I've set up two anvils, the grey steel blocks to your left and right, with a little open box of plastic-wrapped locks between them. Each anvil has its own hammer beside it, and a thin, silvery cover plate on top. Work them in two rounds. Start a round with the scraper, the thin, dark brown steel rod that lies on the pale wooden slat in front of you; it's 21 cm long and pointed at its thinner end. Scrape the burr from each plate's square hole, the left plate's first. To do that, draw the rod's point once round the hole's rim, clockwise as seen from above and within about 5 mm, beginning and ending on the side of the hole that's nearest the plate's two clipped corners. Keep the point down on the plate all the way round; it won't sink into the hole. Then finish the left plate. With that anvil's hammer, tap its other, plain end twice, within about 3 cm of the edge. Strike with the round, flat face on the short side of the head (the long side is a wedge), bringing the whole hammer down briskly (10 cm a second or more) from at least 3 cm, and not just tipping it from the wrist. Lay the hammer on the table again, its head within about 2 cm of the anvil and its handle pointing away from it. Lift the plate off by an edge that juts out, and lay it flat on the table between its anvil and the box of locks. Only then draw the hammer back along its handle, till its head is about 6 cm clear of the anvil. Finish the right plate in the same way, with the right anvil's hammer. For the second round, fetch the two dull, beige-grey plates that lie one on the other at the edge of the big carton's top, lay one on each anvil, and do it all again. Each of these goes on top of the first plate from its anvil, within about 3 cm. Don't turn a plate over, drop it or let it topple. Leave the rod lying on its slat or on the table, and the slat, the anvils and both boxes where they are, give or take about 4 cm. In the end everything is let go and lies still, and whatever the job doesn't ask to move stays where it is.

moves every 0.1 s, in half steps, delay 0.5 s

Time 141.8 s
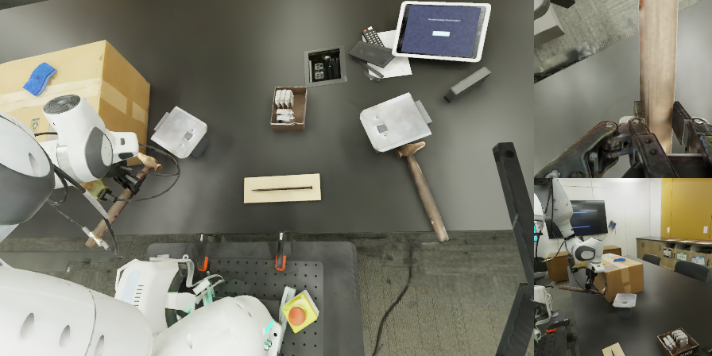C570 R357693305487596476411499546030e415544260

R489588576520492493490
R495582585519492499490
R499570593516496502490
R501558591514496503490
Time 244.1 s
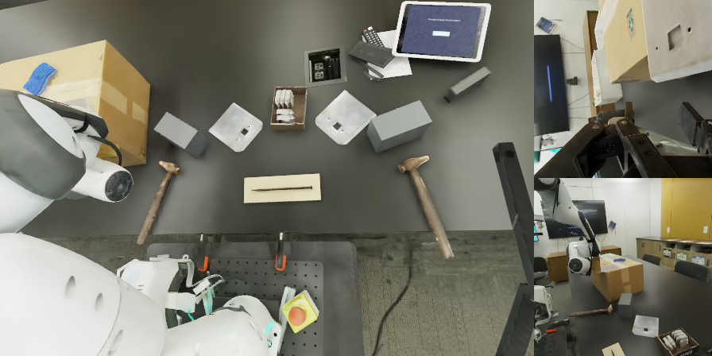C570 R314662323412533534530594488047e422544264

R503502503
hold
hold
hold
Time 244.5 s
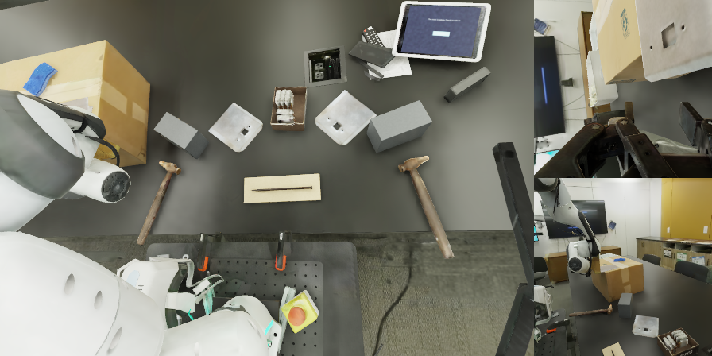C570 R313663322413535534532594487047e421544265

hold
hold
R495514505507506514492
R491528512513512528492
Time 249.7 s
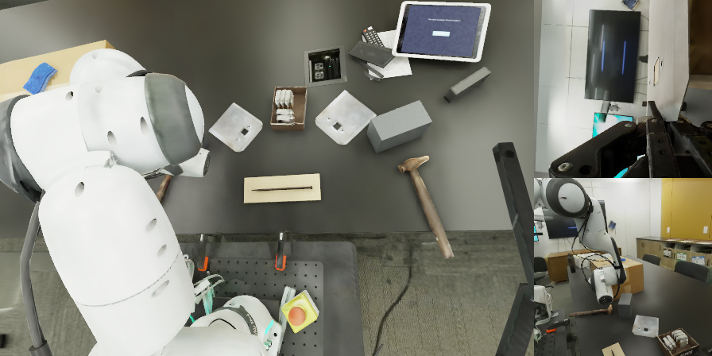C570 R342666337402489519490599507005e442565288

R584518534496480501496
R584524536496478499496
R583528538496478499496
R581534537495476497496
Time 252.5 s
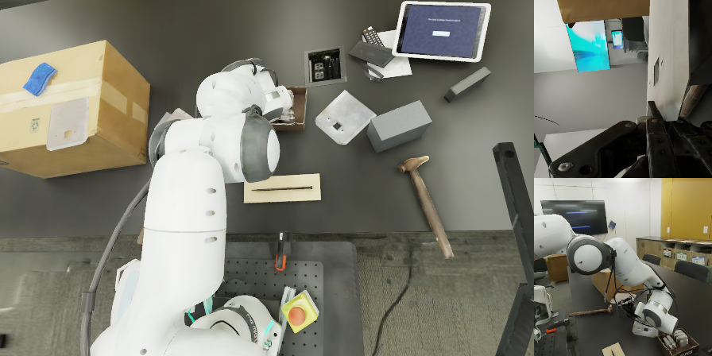C570 R393706345408504461508599493005e455610298

R501502519500498494496
R501502519500498494496
R501502519500498494496
R500502516500498494496
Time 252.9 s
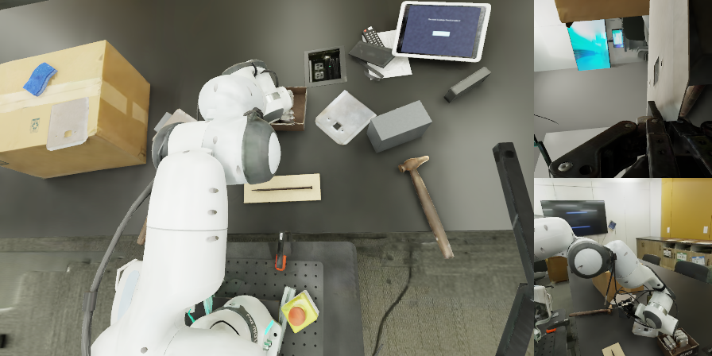C570 R393706346408504461507600493005e455611298

R501502513
R500504508
R499506504
R500506502
R500508500
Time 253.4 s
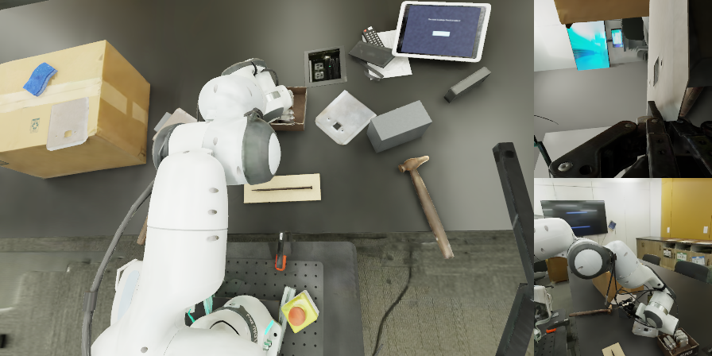C570 R394706347408505460508599493005e454612298

R500506500
R500506500
R500504500
R500504502
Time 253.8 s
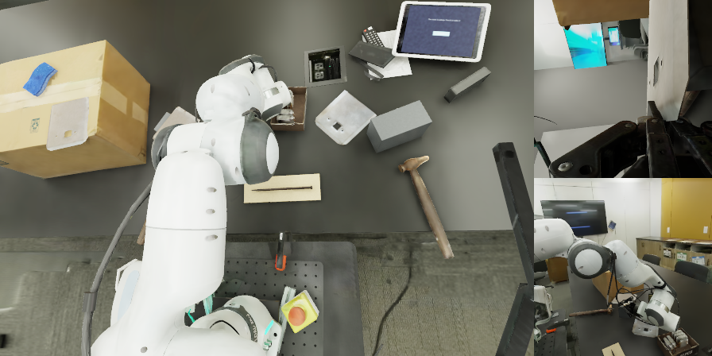C570 R394706348409506460510599493005e454612298

R500504502
R500504502
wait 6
R500500502500502500540
R500500502500502500540
R500496502500500500540
R497486497501500504540
R496484499501498504540
R496484499501498504535
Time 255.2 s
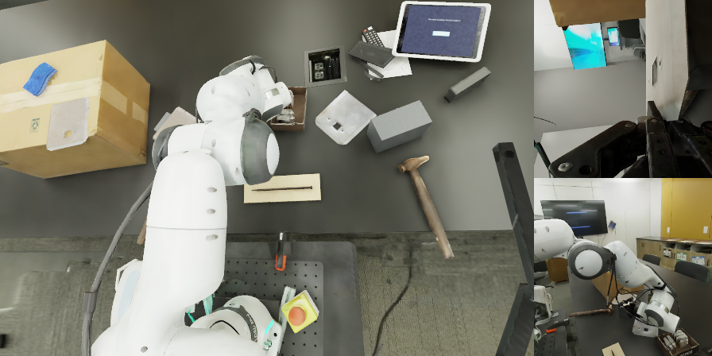C570 R394708348409507460511599493011e454613298

R499484498501498504526
R499484498501498504517
R501486496501498504509
R500490498
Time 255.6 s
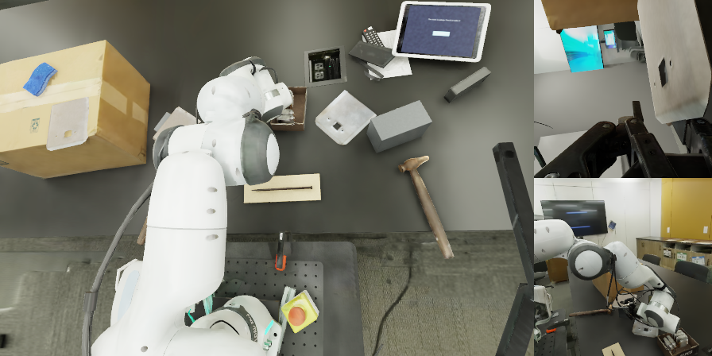C570 R394709348408508461512599493046e454613298

R502494499
hold
hold
hold
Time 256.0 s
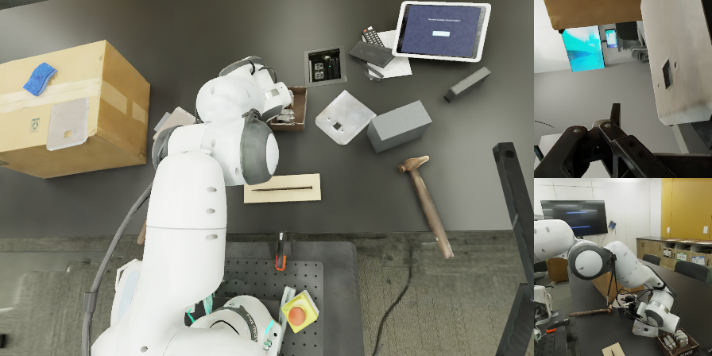C570 R393707348409507460511599493068e454613298

hold
hold
hold
hold
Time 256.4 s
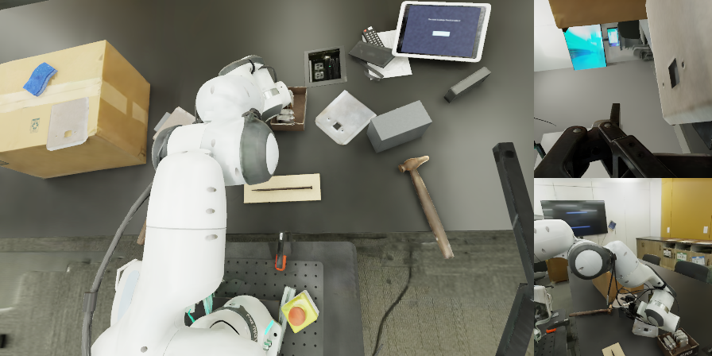C570 R393707348409506460510599493068e454613298

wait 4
R517502498
R533504498
R550506496
R561508497
R563500497
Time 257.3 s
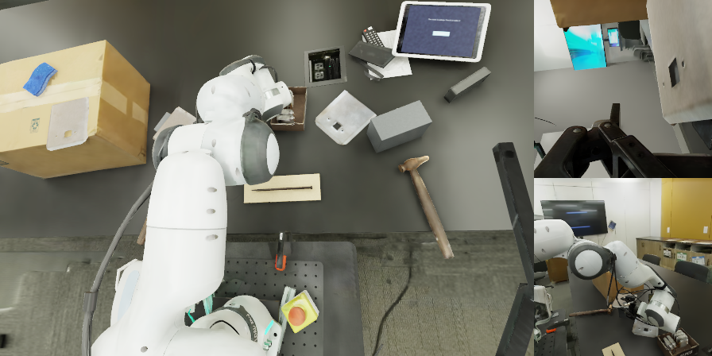C570 R394706348408506460510599493068e455613298

R560490499
R546462497503496497479
R532436498503492495479
R518432494513480491481
R511436490522468487491
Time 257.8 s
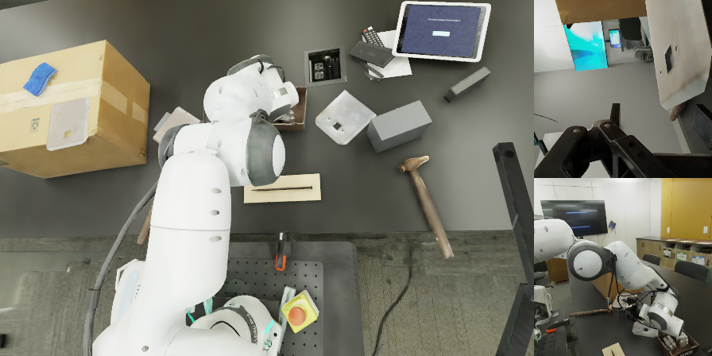C570 R402706348408505461509599493068e457612297

R502454486529460485500
R496474484531456483500
R491488485533454484500
R489496487533452484500
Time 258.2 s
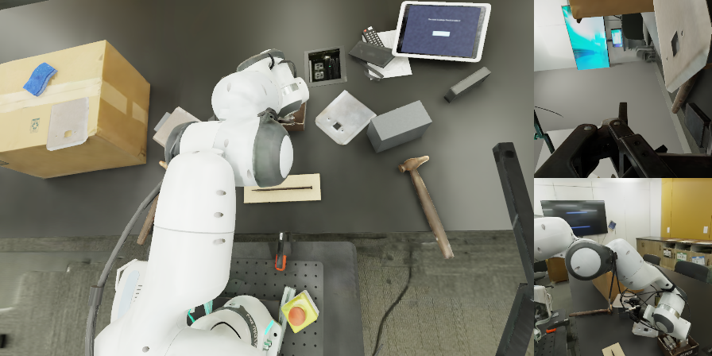C570 R408699349409506459509600495047e460609297

R489498487531452485500
R489496487531452485500
R486496488529450485500
R485494488528450487500
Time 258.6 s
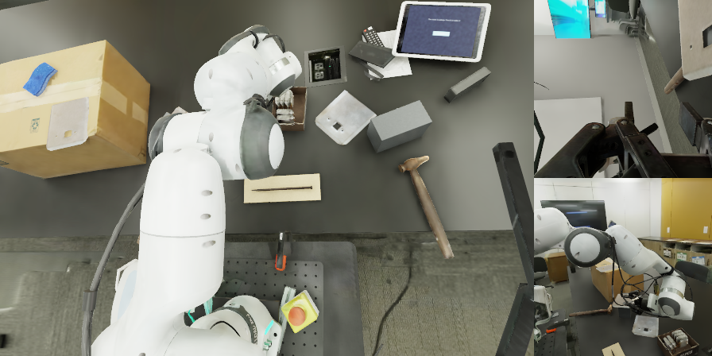C570 R408692347421520443514598514047e455602298

R482492489528448487500
R482490489528448487500
R480490489526448488500
R478488488526448488500
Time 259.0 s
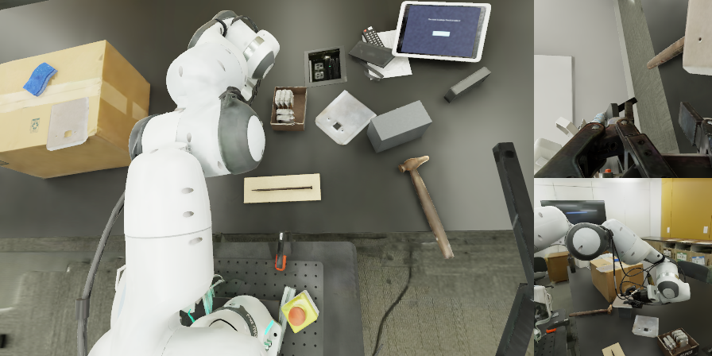C570 R406691345435532431514594530047e448600298

R478488488524448488500
R476488490524448488500
R475488492523448489500
R473488493523446489500
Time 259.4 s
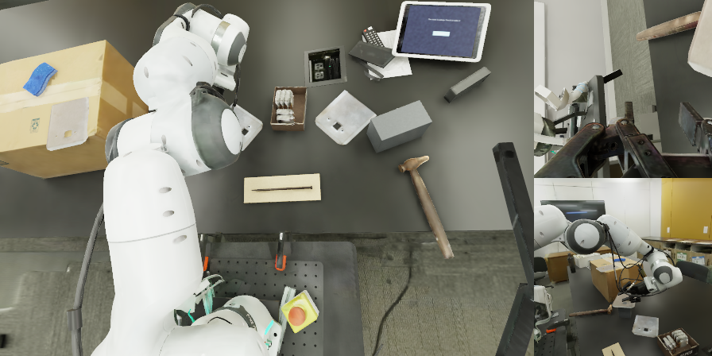C570 R402689343458546421508588547047e438597297

R473490493523446489500
R470490495523446489500e437462473
R470490496523446491500e438460470
R467490494522448493500
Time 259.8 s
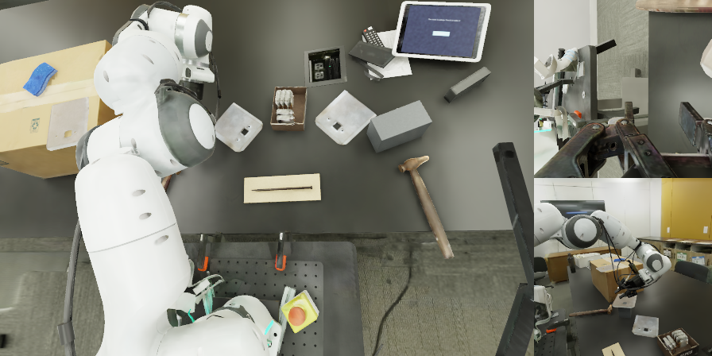C570 R398687340482554418497583556047e428593295

R467488492520448493500
R466488487518448492500
R466486487518446492500
R466486487517446492500
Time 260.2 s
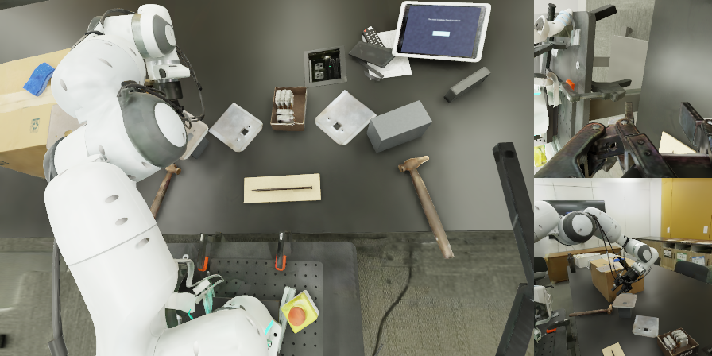C570 R394685338504561421487579560047e420590292

R468486488517446492500
R468484488516446494500
R468484488514444493500
R470482488514444493500
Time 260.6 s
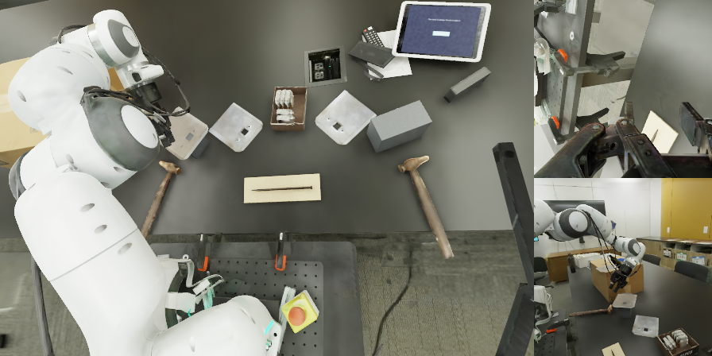C570 R389682337527566430473575561047e411586288

R468482490514444493500
R468482490514444493500
R467482492512444493500
R467482492512444493500
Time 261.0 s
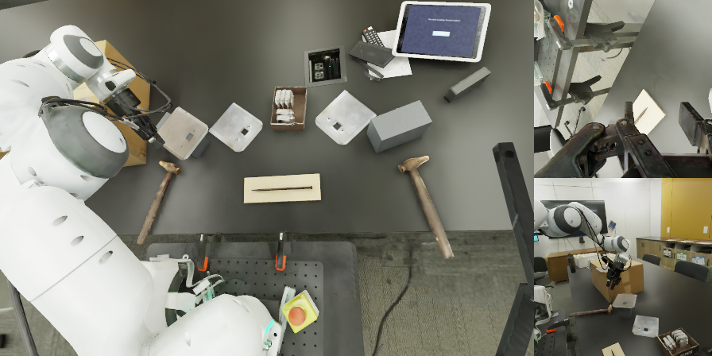C570 R383680335547568444461573556047e403582281

R465484493512444493500
R463484493510444492500
R461484492510444492500
R458484493510442492500
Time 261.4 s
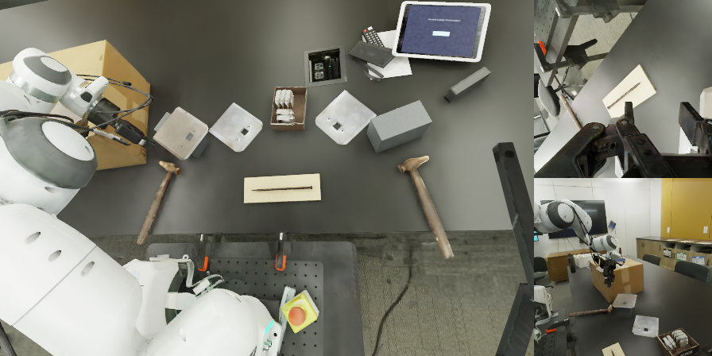C570 R378677333564567463451573547047e396577274

R458484495510442494500
R456484495508442494500
R454484494508442494500
R453484496508442494500
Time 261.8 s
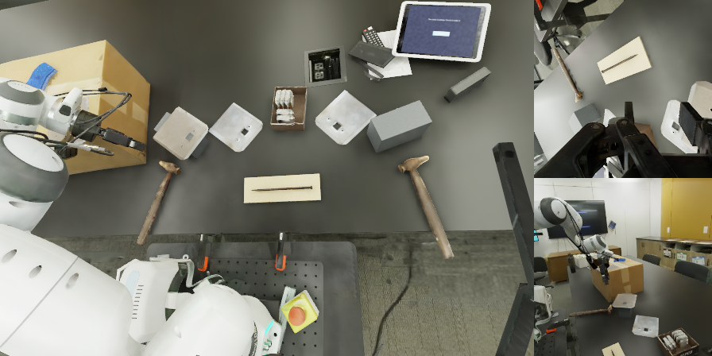C570 R372674332576564488443575535047e391572265

R450486495508442494500
R448486495506442493500
R444488494506442493500
R442488493504442493500
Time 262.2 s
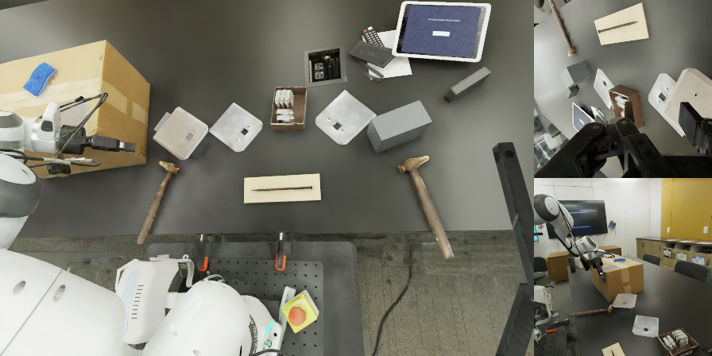C570 R367672332580559509440577523047e388568259

R440490491504442493500
R438490490504442493500
R435492489501440494500
R433492489501440494500
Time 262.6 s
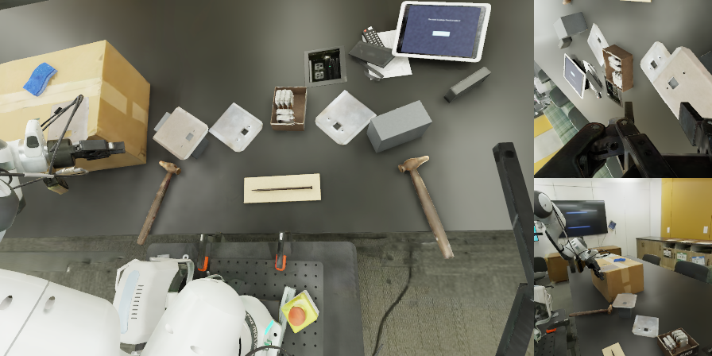C570 R359670333577553536441580508047e386564252

R431492487500442492500
R430492484500442492500
R428494484498442491500
R426496481498442491500
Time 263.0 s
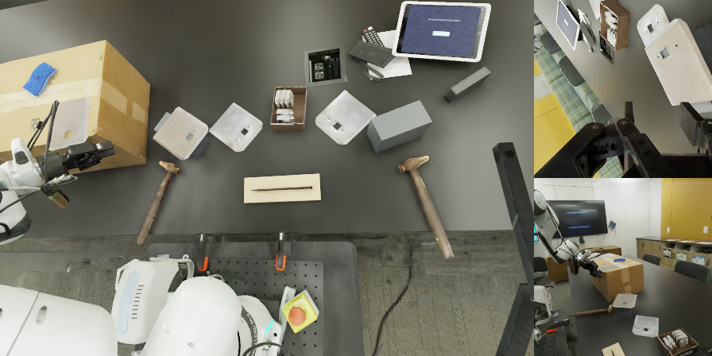C570 R351669333568547555445583497047e385562247

R426496481499442489500
R426496481497442487500
R427496479497442487500
R427496479498442485500
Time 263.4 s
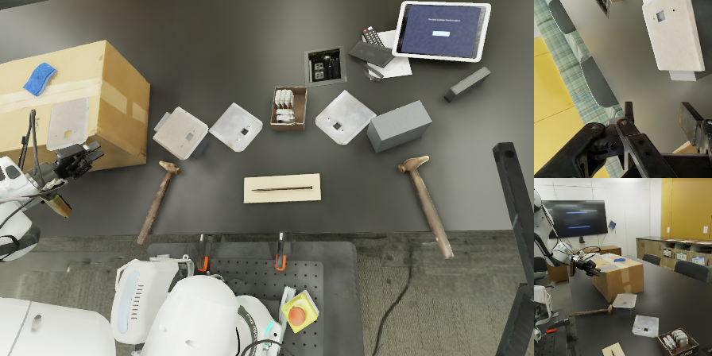C570 R340668333551542575454587483047e385559243

R429496480498444485500
R429494480496444483500
R449496483497460489500
R454494484497462489500
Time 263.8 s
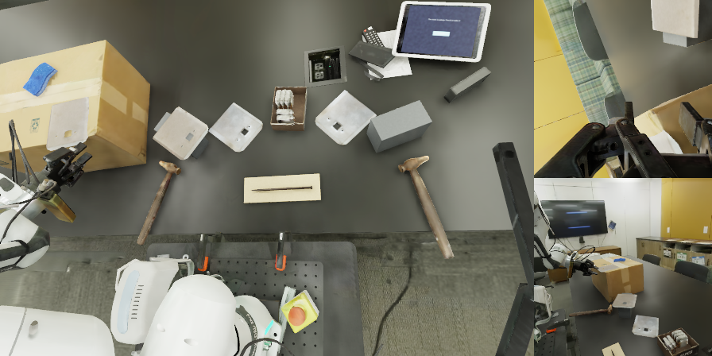C570 R331667332534538586466590474047e385557240

R456494485497464487500
R455494482497464487500
R468496481496474491500
R470498482496476493500
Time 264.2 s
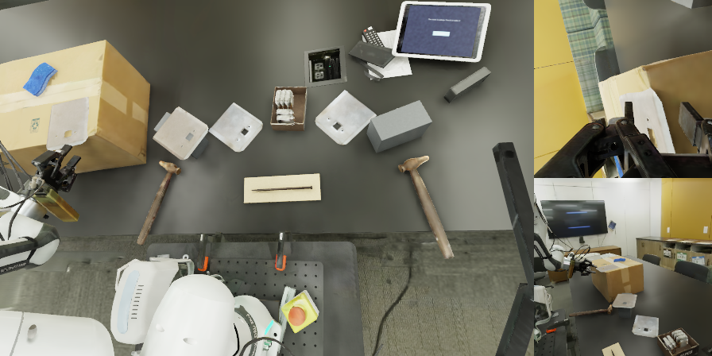C570 R321667331515535593481593468047e386556239

R471498482496478493500
R471498482498478493500
R473498483498478493500
R471498482498478493500
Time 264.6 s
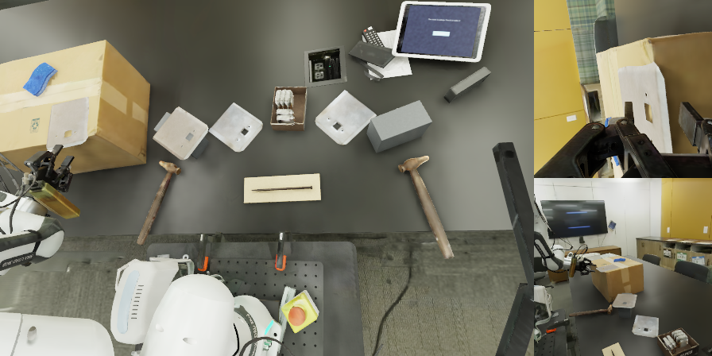C570 R316665332503533594492594467047e386555239

R471498482496478493500
R480498482495482495500
R486498482495488497500
R490500481494492499500
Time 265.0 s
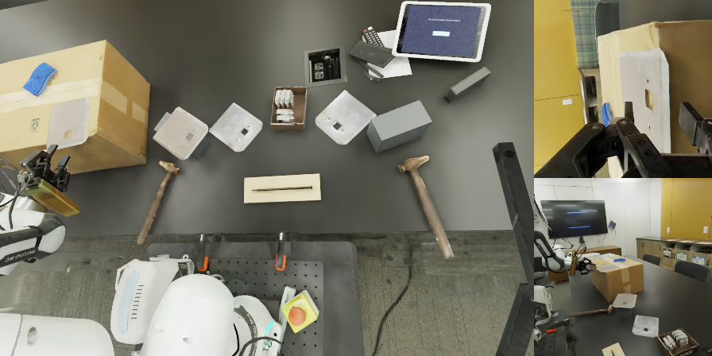C570 R313665332497533595498595467047e387555239

R490502481494492499500
R490502481494492499500
R492502482494494500500
R494500484496494501500
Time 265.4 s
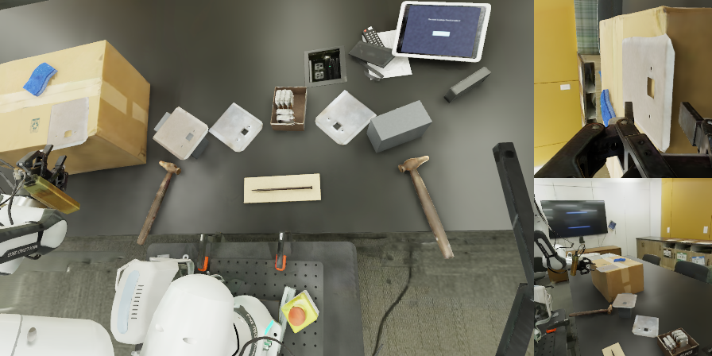C570 R311665332492532594503595468047e387554239

R497498489
R500498494
R502500499
hold
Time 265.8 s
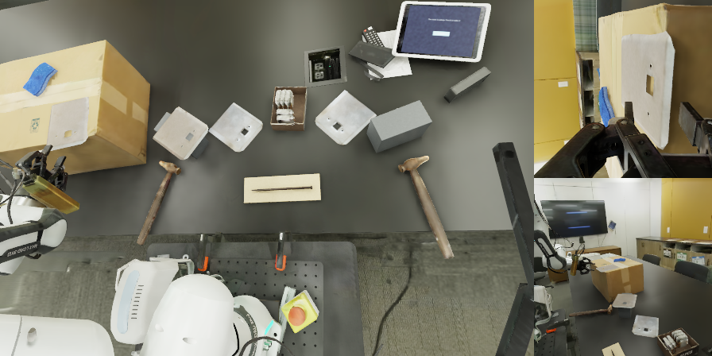C570 R310665331491534594504594467047e387554238

hold
hold
hold
hold
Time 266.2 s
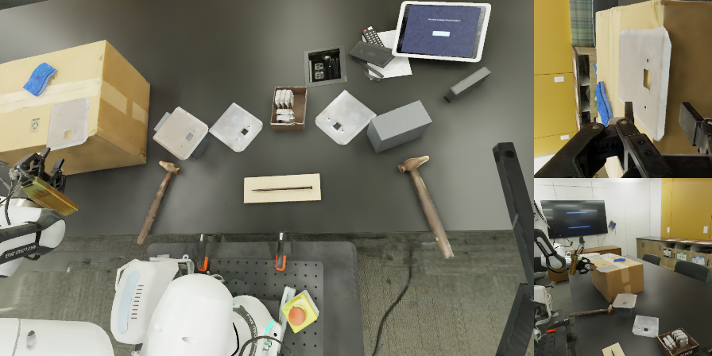C570 R310664329489535593505594466047e388553238

hold
hold
hold
hold
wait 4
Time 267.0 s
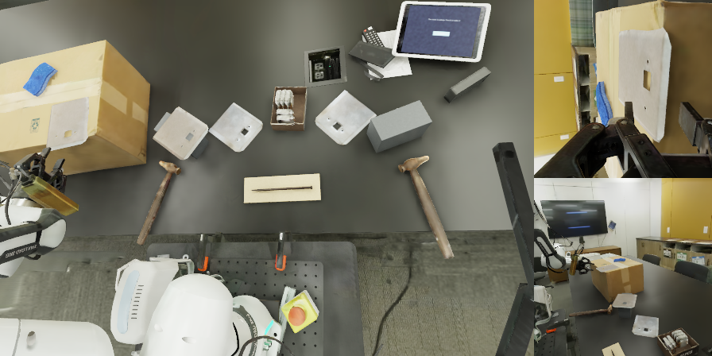C570 R310664329489535593505594466047e388553238

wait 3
R498516510516500502492
R496532516530500504492
R495544526545502503494
R491552529550502505500
R484540523540500504500
R478528529530500504500
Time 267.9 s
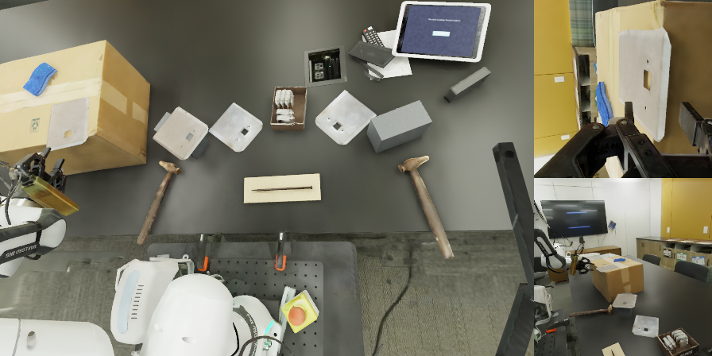C570 R310665330488532594504595468042e386555237

R478510536522500504500
R482498539518502503500
R486494538516502502500
R490494531512502501500
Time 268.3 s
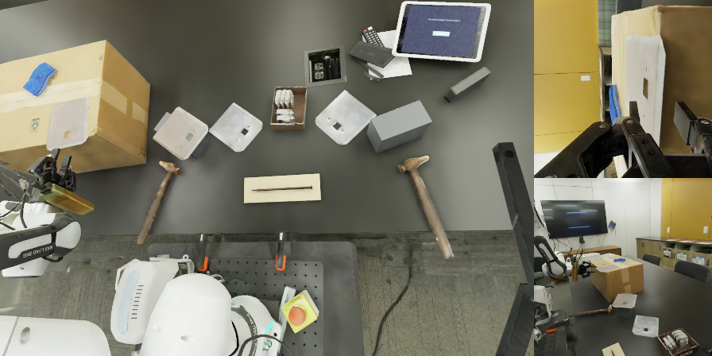C570 R311672332488514598502599486039e380563237

R491498527510502501500
R494498525510502501500
R495500526510502501500
R496500524510502501500
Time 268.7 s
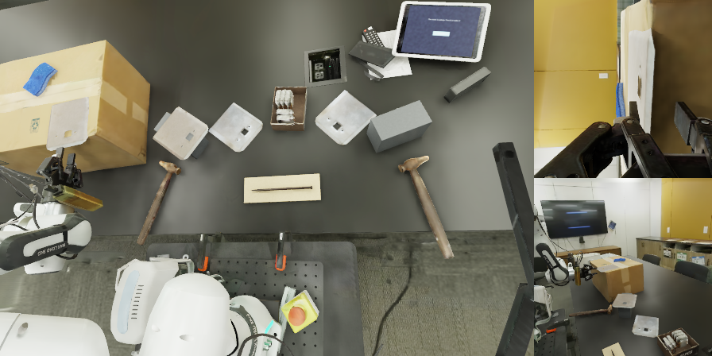C570 R309673337487508599501600492039e376570237

R496500522508502500500
R497500518506502501500
R498500514506504501500
R499500510506504501500
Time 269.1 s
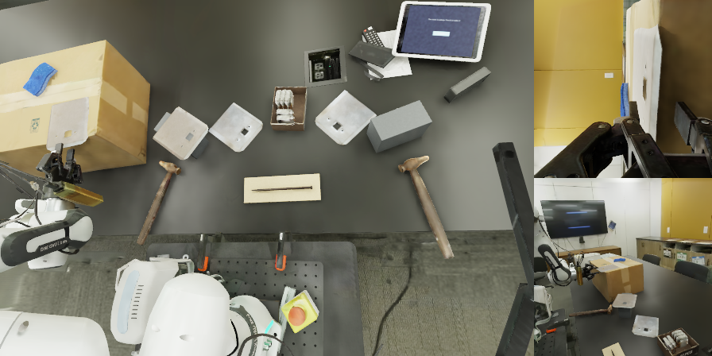C570 R308673339487505599501600495039e375572237

R499500510506504501500
R502500509
R502500509
R502502507504502499462
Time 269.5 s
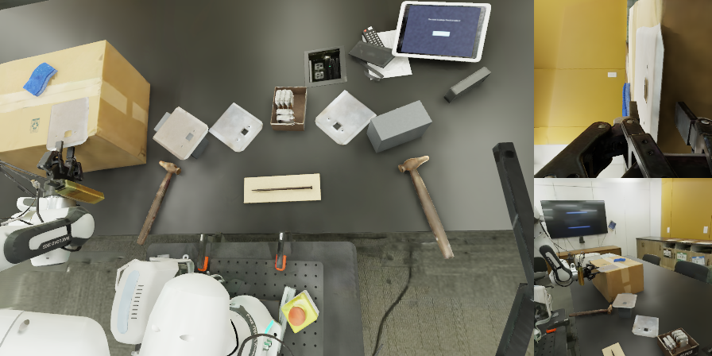C570 R308673341486504599501600496039e375573238

R503502505502502500462
R501502502500502500465
R500500500498502500474
R500498498498502500483
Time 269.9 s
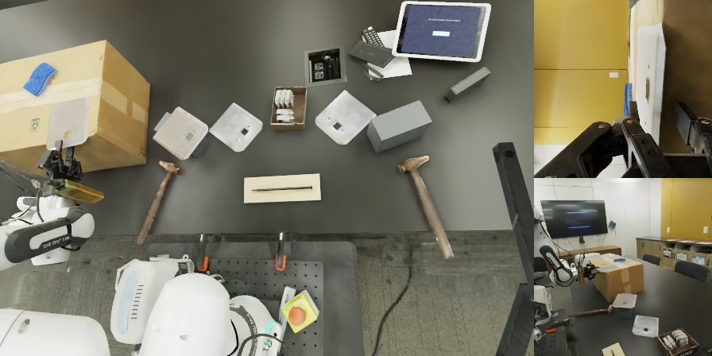C570 R308673341487502599500600498037e374574238

R500498498498502500492
R503502497498500500495
R503500497499500498495
R503500497499500498495
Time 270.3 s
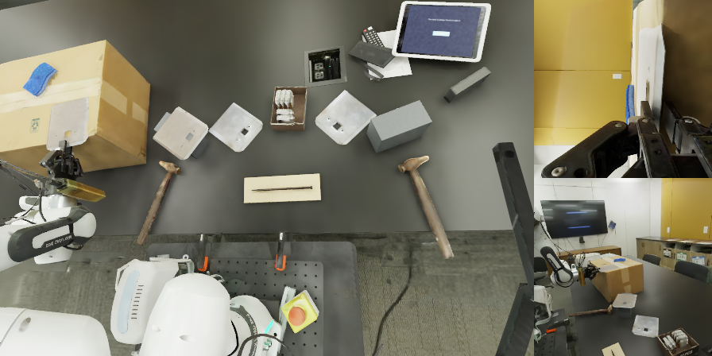C570 R308673342487501599500600499007e374575238

hold
hold
hold
hold
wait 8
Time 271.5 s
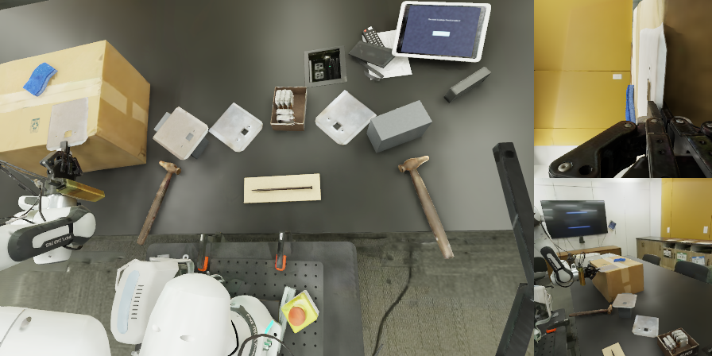C570 R308673342487501599501600499006e374575238

R506470501498504501495
R510440502496506501495
R540412506489518503495
R566392507483528504495
R587402508481528503495
R595418510481526501495
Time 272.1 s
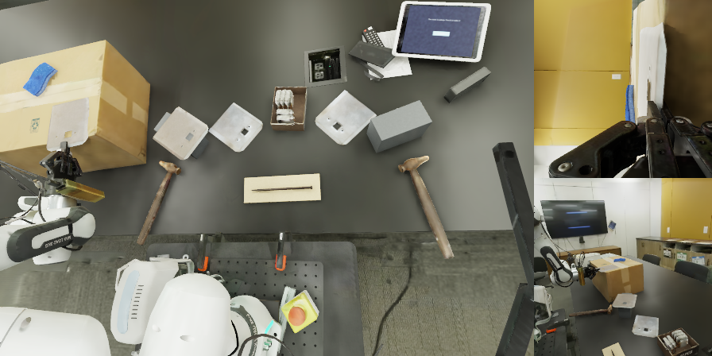C570 R308673342488502599501600498005e375573238

R596438510482522499495
R598456511486520497495
R598466511489518495496
R596472510491516496496
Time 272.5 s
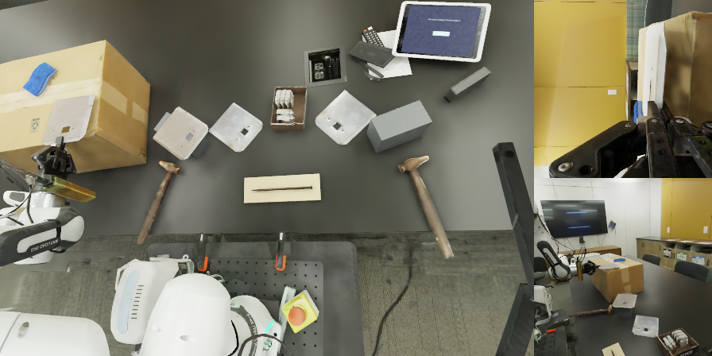C570 R315661342500508600499600492005e380564238

R596476512491514496496
R595478514493512494496
R595478516495512495496
R596482518495512495495
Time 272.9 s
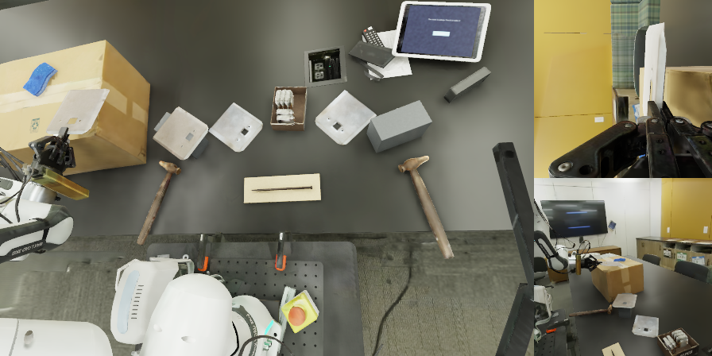C570 R332654343513517598500599483005e389552238

R596486518495512495496
R596488520497512495496
R596490520498510493496
R594490520500510494496
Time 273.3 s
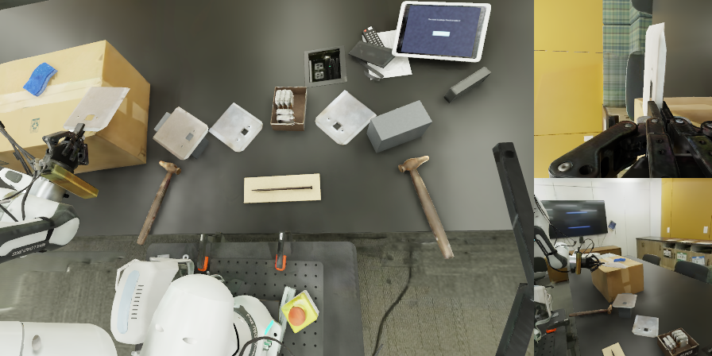C570 R344653344520520596502598479005e394547239

R592492521500508494496
R591492523501508494496
R591492523501506494496
R588490527503504495496
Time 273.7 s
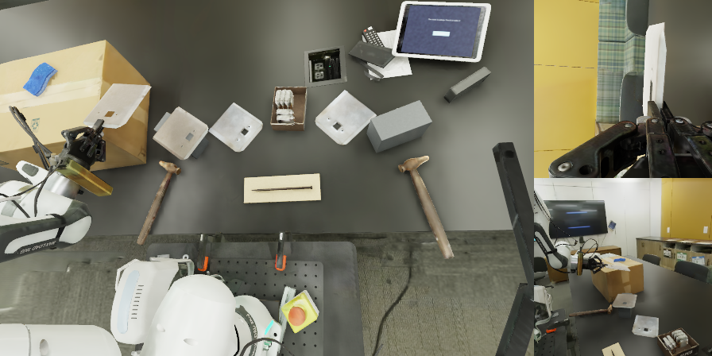C570 R362654345528522593505597475005e399543240

R586492526503504495496
R586492526505504497496
R585494524505504497496
R587496524506504500496
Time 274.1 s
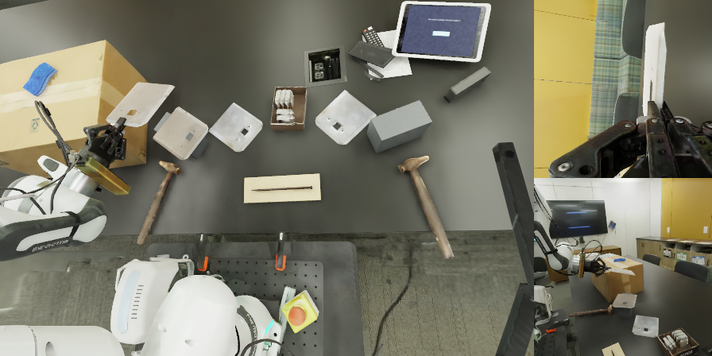C570 R377656346534523591508596473005e403541241

R587498524508504500496
R587498524508504500496
R587498524508504500496e522496520
R587496524508504500496
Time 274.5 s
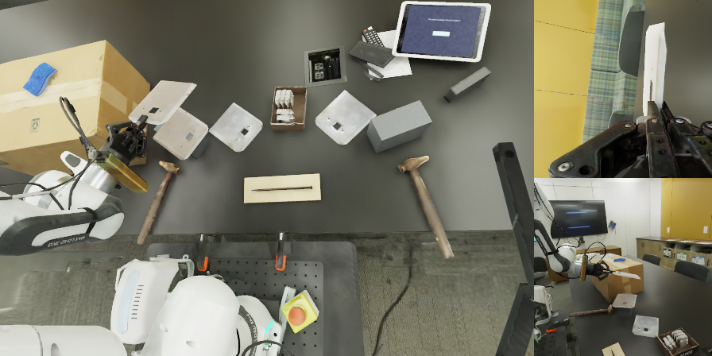C570 R390657347539523589511595471005e405540243

R586494526510504501496
R587494524510504501496
R587494522512504501496
R587494522512502501496
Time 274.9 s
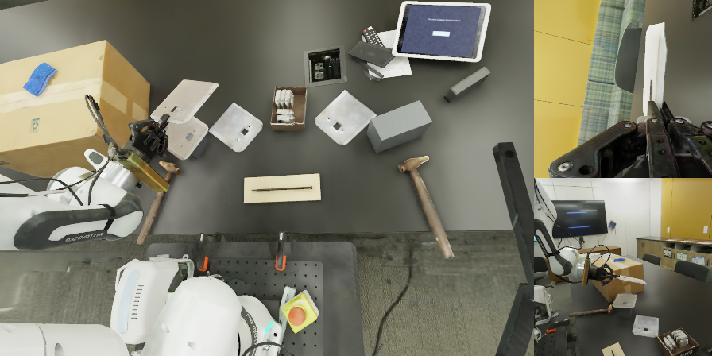C570 R404660347543522587513594470005e407540245

R589494525512502501496
R589496525512504501496
R589498525513504499496
R588500527513504499496
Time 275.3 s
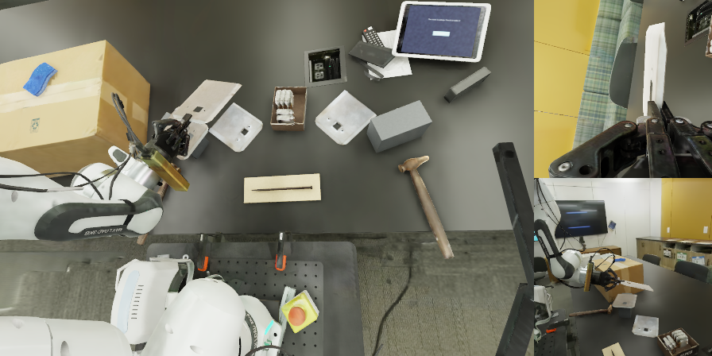C570 R420663347548522585514594468005e410539248

R590502527515504500496
R590504529515504500496
R592506530515504500496
R593506530515502500496
